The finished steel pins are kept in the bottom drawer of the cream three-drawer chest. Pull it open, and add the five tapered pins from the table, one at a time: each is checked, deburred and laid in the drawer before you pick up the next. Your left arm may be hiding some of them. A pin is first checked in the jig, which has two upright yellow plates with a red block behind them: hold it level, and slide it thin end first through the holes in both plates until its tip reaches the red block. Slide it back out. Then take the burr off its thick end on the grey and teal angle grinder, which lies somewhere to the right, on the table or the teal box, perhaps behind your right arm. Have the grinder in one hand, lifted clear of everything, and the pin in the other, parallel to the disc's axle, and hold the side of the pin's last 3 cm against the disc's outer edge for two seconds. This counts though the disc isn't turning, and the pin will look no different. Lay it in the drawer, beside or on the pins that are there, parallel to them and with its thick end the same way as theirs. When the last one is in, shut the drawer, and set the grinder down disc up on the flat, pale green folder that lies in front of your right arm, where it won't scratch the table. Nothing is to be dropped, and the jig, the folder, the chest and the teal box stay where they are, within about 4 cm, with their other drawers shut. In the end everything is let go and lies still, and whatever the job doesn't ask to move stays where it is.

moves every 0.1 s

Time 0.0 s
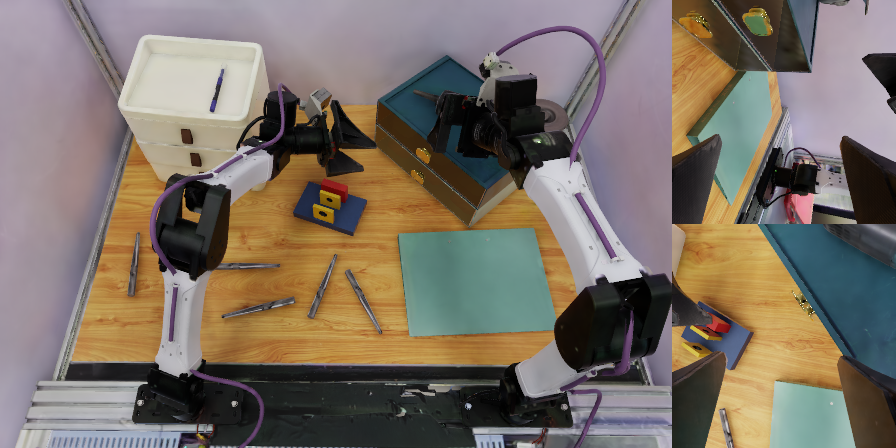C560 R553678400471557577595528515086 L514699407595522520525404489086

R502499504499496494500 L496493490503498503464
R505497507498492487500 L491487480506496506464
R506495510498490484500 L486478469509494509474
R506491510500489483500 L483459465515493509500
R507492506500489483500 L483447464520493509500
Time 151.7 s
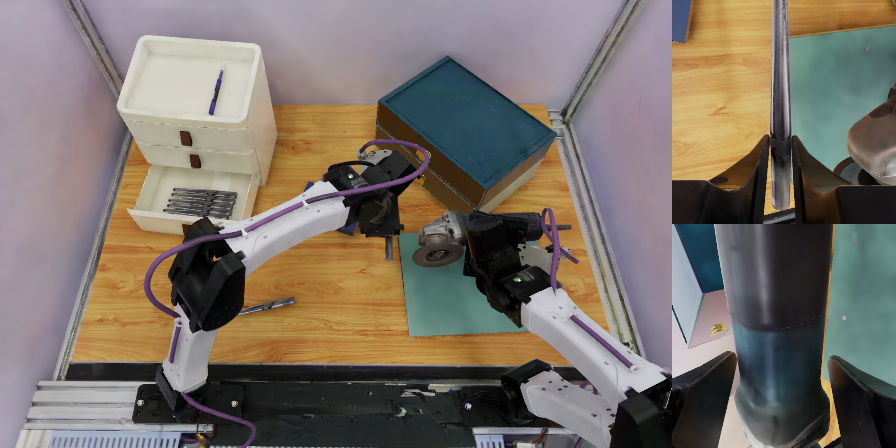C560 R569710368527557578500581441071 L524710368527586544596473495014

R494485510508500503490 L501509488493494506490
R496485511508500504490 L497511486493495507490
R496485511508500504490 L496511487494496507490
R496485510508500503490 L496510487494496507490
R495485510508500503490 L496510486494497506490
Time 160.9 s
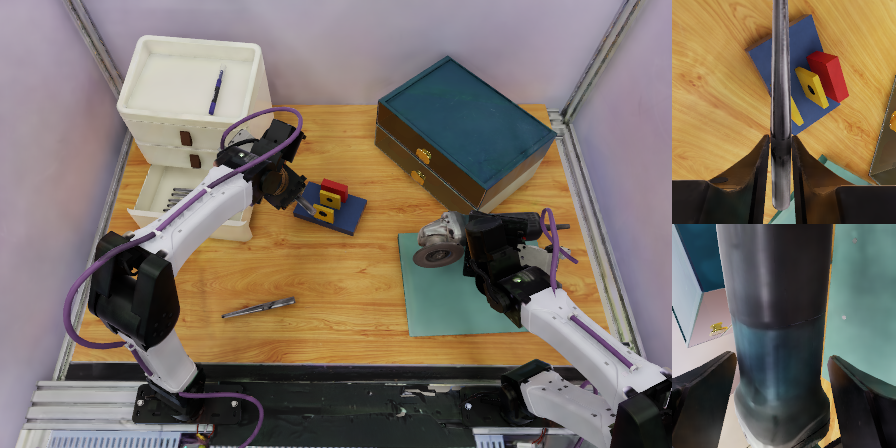C560 R568710368527557578501581441071 L474704387498583556565458563014

R495485511508500504490 L445505499498484504490
R495485511508500504490 L445507498498484504490
R495485511508500504490 L440508499498482504490
R495485511508500504490 L448507496498485504490
R495485511508500504490 L447507497499485504490
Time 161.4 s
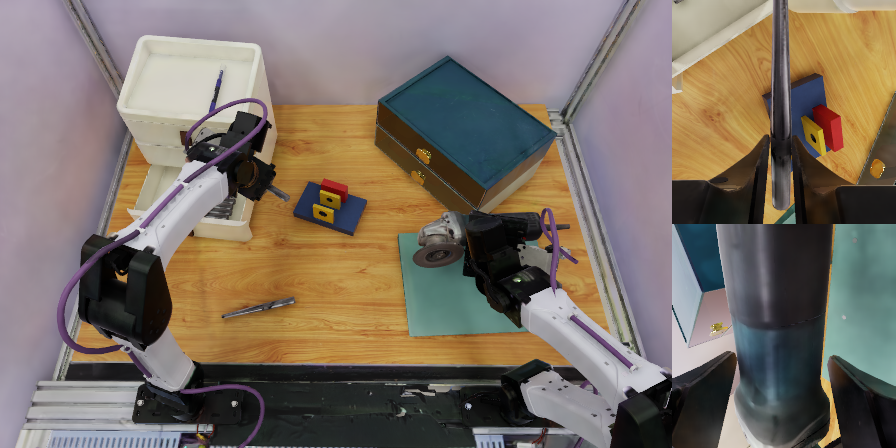C560 R568710368527557578500581441071 L459704392489582556552456574014

R495485511508500503490 L447509496499484504490
R495485511508500503490 L442511497499482503490
R495485510508500503490 L451510495498485504490
R495485511508500503490 L449512495498484504490
R495485511508500503490 L449513496498484504490
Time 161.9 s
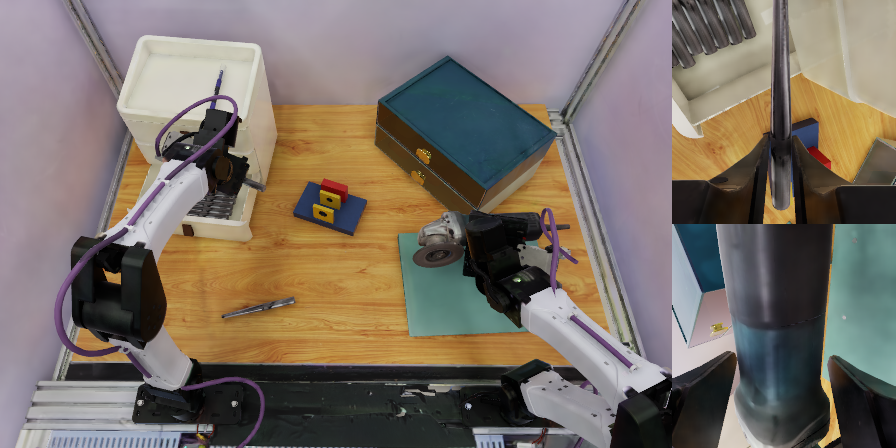C560 R568710368527557578500581441071 L446705396482581556538453580014

R495485511508500503490 L445517497498483503490
R495484510508500503490 L451518494497485504490
R495484510509500504490 L450522495497484504490
R496483511509500504490 L451526495496484504490
R496484511508500503490 L448530497496483503490
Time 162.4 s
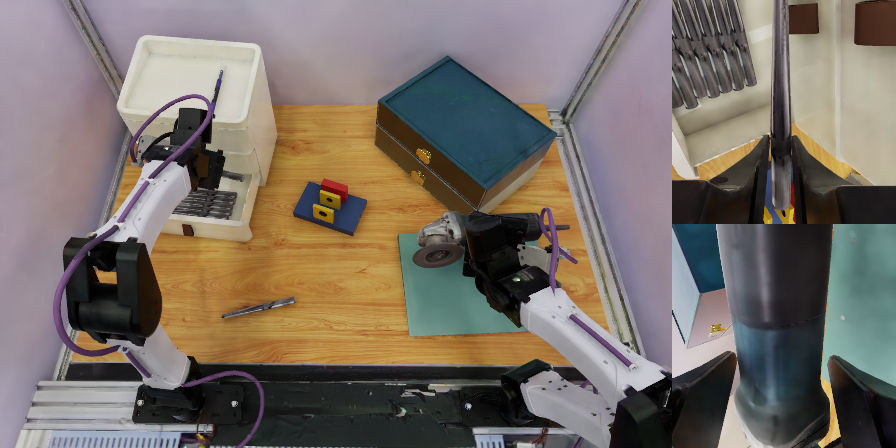C560 R568710368527557578500581441071 L433705400474578557523447582014

R496484510508500503490 L452543500494484503490
R495483510509500503490 L459553502494486504490
R496484510508500503490 L472551499493491504490
R496484511508500503490 L483551496493494504490
R496484511509500503490 L486545495494496504490
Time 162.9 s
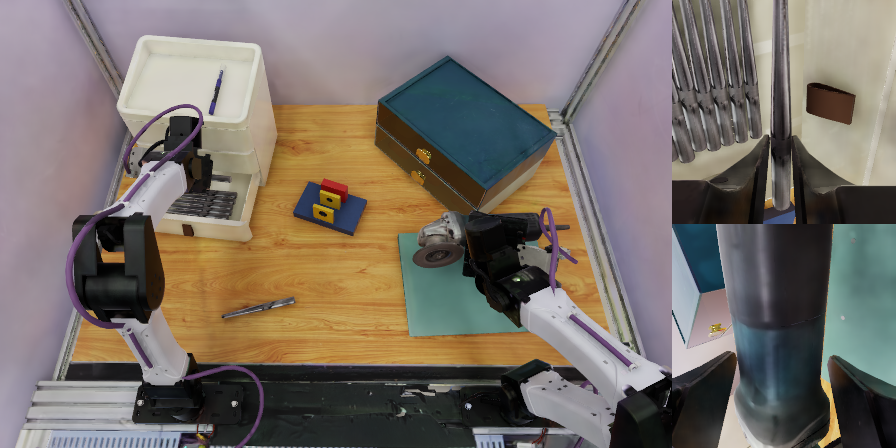C560 R568710368527557578500581441071 L424717405468579553513448584014

R496484511508500503490 L487541494495496504490
R496484511508500503490 L486537491494497504490
R496484511508500503490 L486535488493497504490
R495484510508500503490 L486532487493497505490
R495484510508500504490 L486531485493497505490
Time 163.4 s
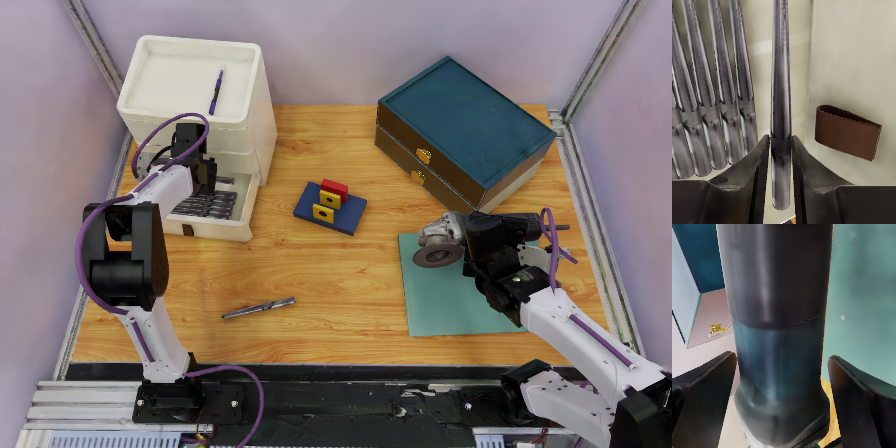C560 R568710368527557578500581441071 L424725410468577555512446583014

R496484511508500504490 L486531483493497505490
R496484511508500504490 L486530482492497505490
R495484510508500504490 L486529482492497505490
R495484510508499504490 L487528483492497505490
R495484510508499504490 L487529482492497504490
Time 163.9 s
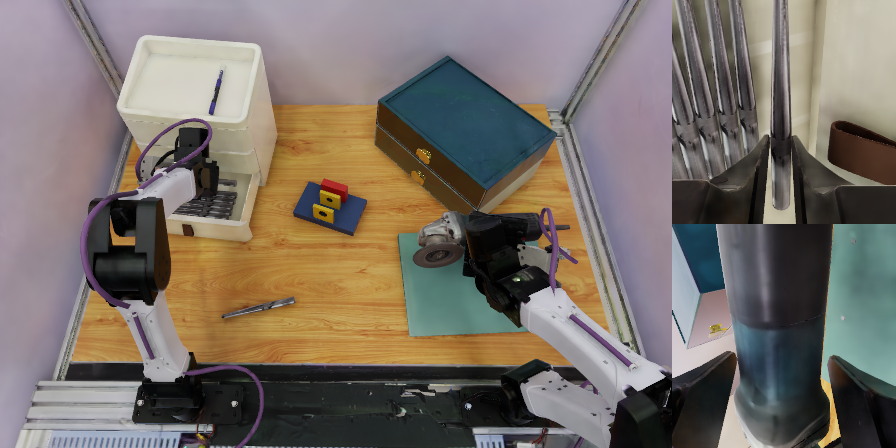C560 R568710368527557578500581441071 L424729411468577555512446583014

R495484510508500504490 L486526480492497505490
R495484510508499504490 L486524479491497505490
R495484510508499504490 L486521478491497505490
R495484510508499503490 L486520478491497505490
R494484510508499503490 L487520478491497505490
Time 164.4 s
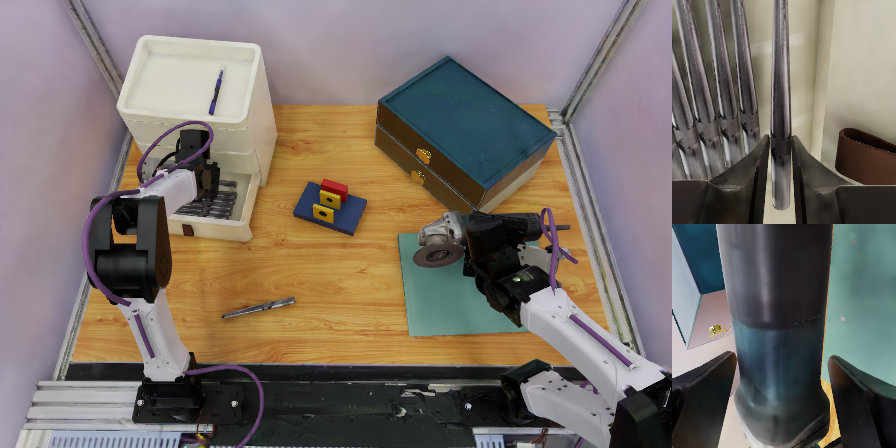C560 R569710368527557578500581441071 L424731411468577555512446583014

R494484510508499503490 L486519479492497505490
R494484510508499503490 L488518480492497504490
R494485510508499503490 L490513485494498503490
R494486510508499503490 L495506491496499502490
R495486509508500503490 L497503495
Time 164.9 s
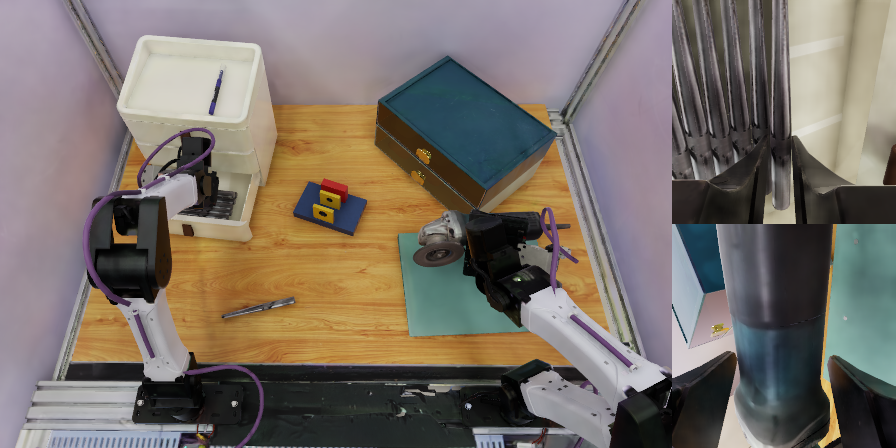C560 R569710368527556578500581441071 L422735407464579550512451586014

R495487510508500504490 L498502496
R496487510508500504490 L499502497
R496487510508500504490 L500501498
R496487510508500504490
R495487510508500504490
R495487510508500504490 L501500499499501500514
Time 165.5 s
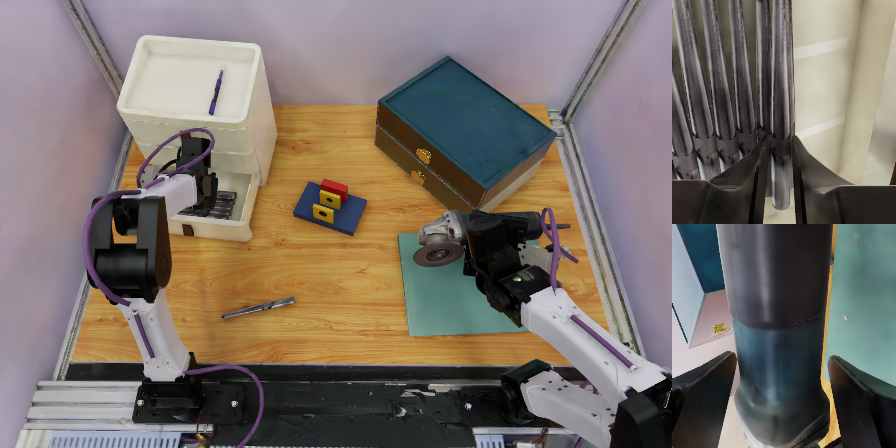C560 R569710368527556578500581441071 L421735406464579549511452587014

R495487510508500504490 L501500499499501500508
R495487510508500504490 L501500499499501500507
R495487510508500504490 L500503496
R495487510508500504490 L500502496
R496487510508500504490 L501502497
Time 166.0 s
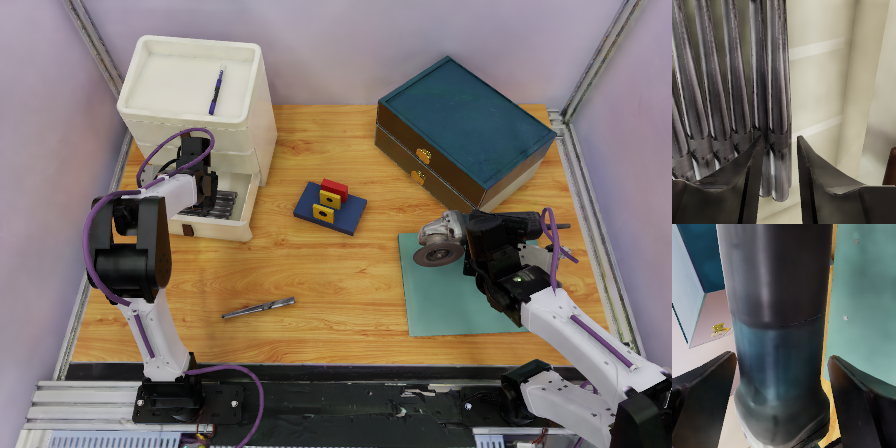C560 R569710368527556578500581441071 L421734407464579550512451586022

R496487510508500504490 L500502497
R495487510508500504490 L500492494
R495487510508500503490 L500481492
R495487510508500504490 L499462486
R496487510508500504490 L498440486
R496487510508500504490 L503431474499501499500
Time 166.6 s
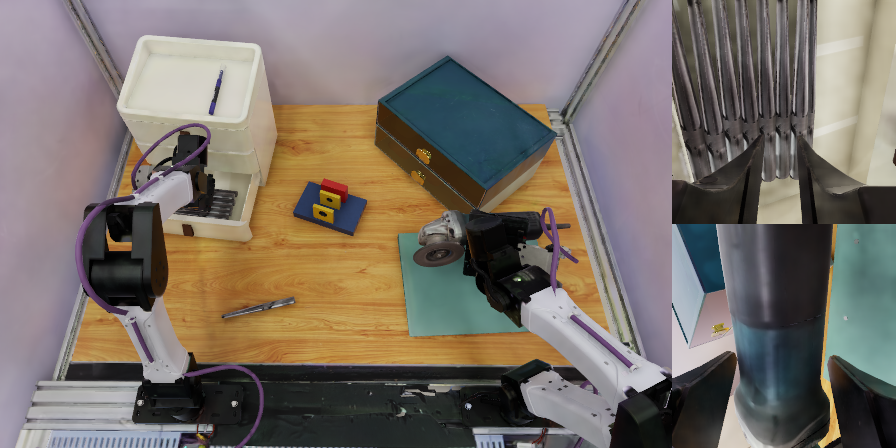C560 R569710368527556578500581441071 L420729400463582544513458590022

R495487510508500503490 L509427469498502500500
R495487510508500503490 L517444463493503500500
R495487510508500504490 L520463458489503501500
R496486510508500504490 L525477457486503501500
R496486510508500504490 L519485469490502501500
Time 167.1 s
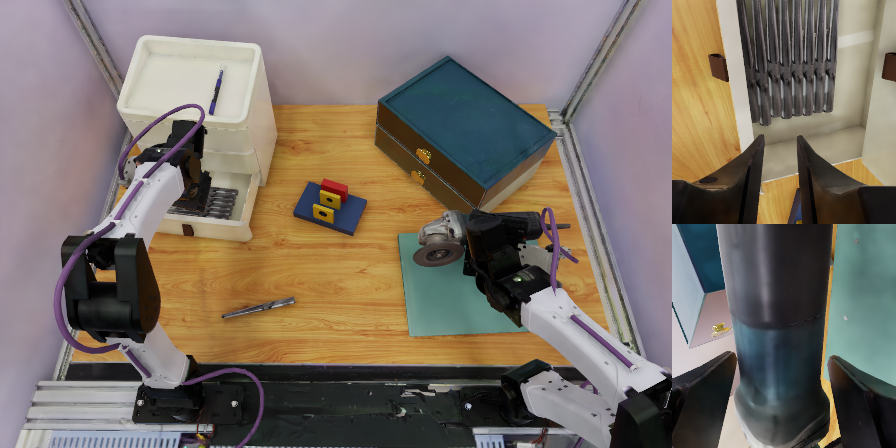C560 R569710368527556578500581441071 L425713387464586536517468593022

R495486510508500503490 L518487471493500501516
R495486510508500503490 L519488472495499501516
R495486510508500503490 L524490469496499501512
R496486510508500503490 L527497468497500501500
R496486510508500503490 L527505467497499501500
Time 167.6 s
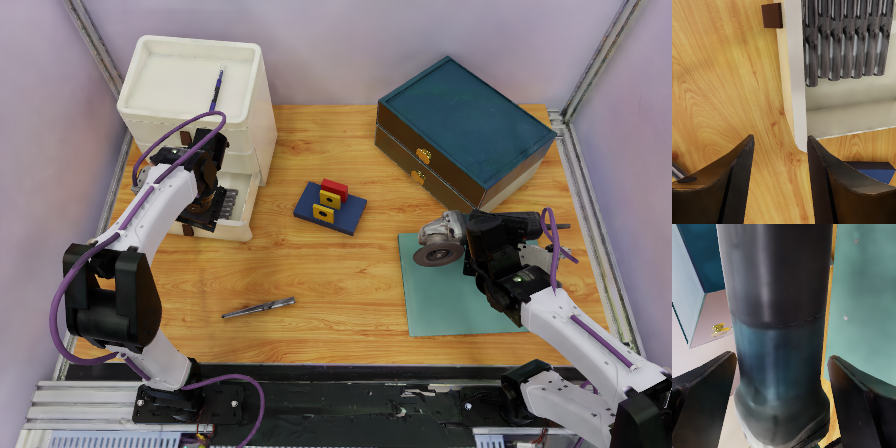C560 R569710368527556578500581441071 L434712373465590524522483596037

R496486510508500503490 L526514465497498501500
R496486510508500503490 L519512475498497501500
R496486510508500503490 L519512477499496500500
R496486510508500503490 L520511477500496500500
R496485511508500504490 L524515471499497501500
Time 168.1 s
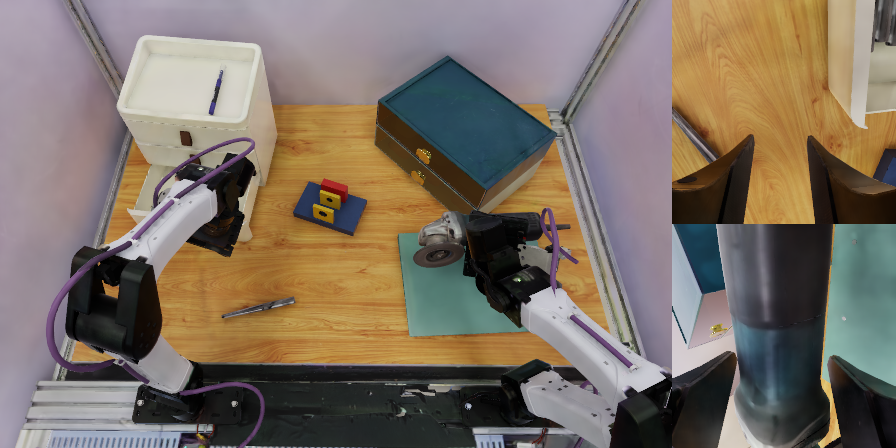C560 R569710368527557578500581441071 L442719362464592517524491597037

R496485511508500504490 L521512477
R495484511508500504490 L520512477500497500500
R495484511508500504490 L520513477500496500500
R495484511508500504490 L523516472499497500500
R495484511508500504490 L521513476500497500500
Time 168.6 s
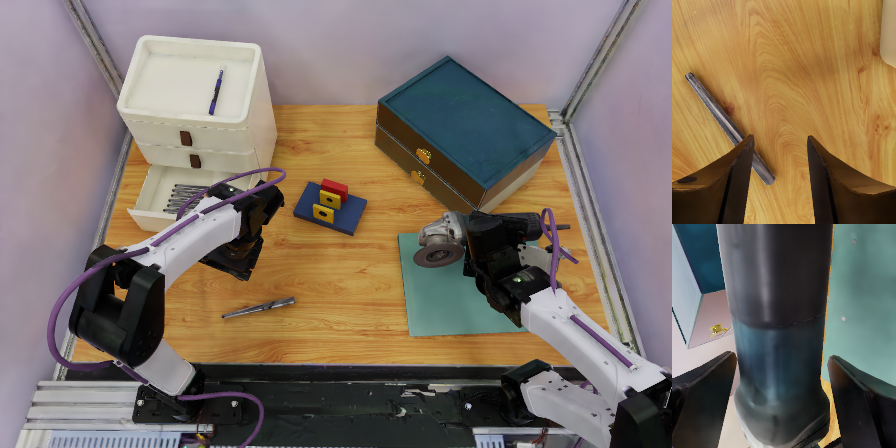C560 R569710368527557578500581441071 L451724352462592513526497597037

R495485511508500504490 L519512479500496499500
R495485511508500504490 L516511482499495499500
R495485511508500504490 L515511482499496499500
R495485511508500503490 L514512482498496499500
R495484511508500503490 L512512483497497499500
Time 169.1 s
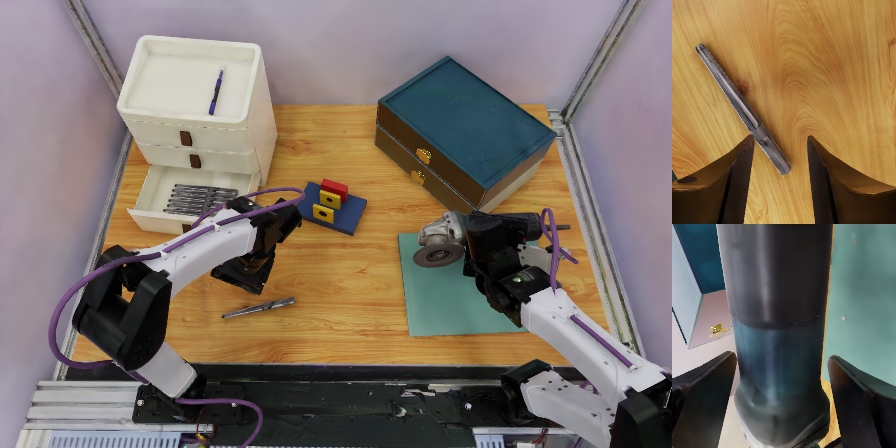C560 R569710368527557578500581441071 L456727346462591512526498597037

R495485511508500503490 L510511485497497499500
R495485511508500503490 L509511487497497499500
R496484511508500503490 L508511487497497499500
R496485511508500503490 L508511487497497499500
R495484511508500503490 L508511487497497500500
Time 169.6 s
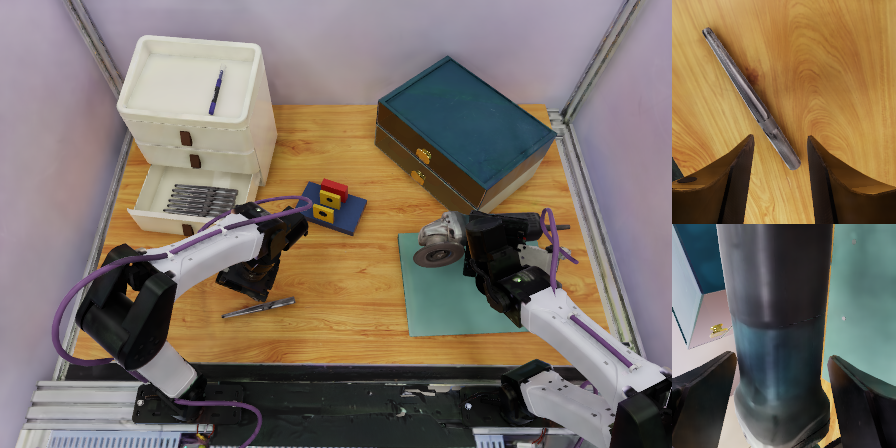C560 R569710368527557578500581441071 L458729343462592511525499597037

R495485511508500503490 L507509488498497500500
R496485511508500503490 L506508491498497500500
R496485511508500503490 L504507492498497500500
R496484511508500503490 L502506493498498500500
R495484511508500503490 L502506493
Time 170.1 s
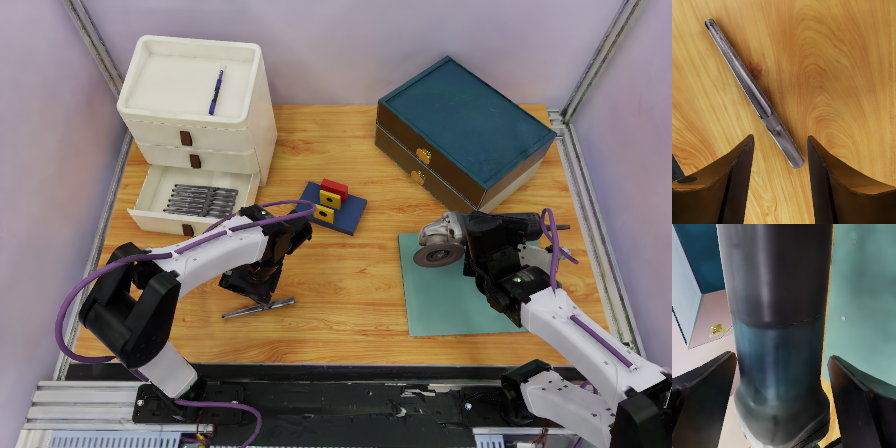C560 R569710368527557578500581441071 L459730342462592510525500597037

R496485511508500503490 L503505493
R496485511508500503490 L502505494
R496485511508500503490 L501504496
R495485511508500503490 L500502498
R495485511508500503490
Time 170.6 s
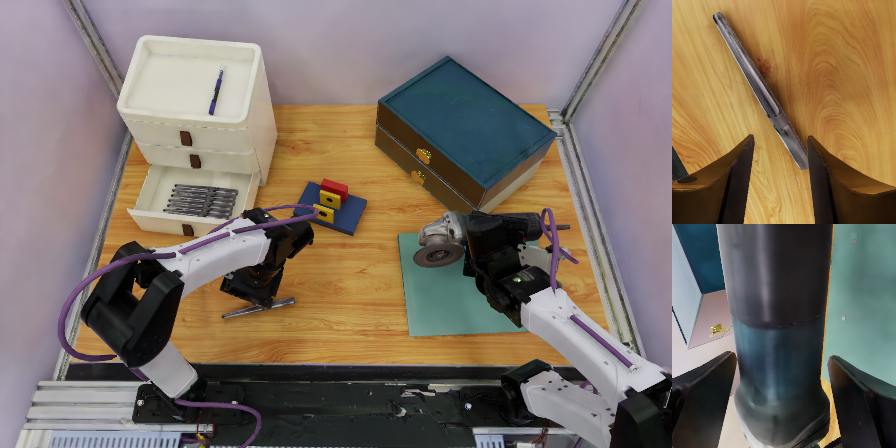C560 R569710368527557578500581441071 L459731341461592508523502597037

R495485511508500503490
R496485511508500503490
R496484511508500503490 L500508500
R495484511508500504490 L500515500
R495484511508500504490 L501516500
R496484510508500503490 L503515502
